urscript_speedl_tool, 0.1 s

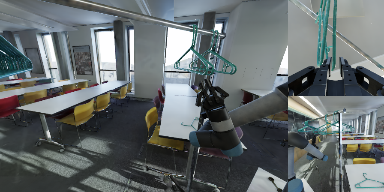R 259 81 450, -37 -88 31, -91 40 5, 16. Camera 681, 0 29 96, 100 -1 0

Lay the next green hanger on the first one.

speedl(in_tool([0.002, 0.001, 0.045, 0.00, 0.00, 0.00]), a=5)
rq_move(206)
